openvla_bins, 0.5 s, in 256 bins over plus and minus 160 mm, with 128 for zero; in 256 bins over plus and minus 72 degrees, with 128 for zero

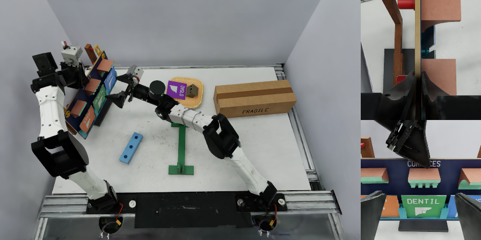R -268 -134 882, -93 -35 -9, 27 -83 49, 89. L -398 -171 919, 23 -40 88, 96 22 -15, 7. Camera 959, -2 -51 -86

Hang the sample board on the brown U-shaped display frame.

128 128 128 128 128 128 255 120 124 131 128 127 128 0
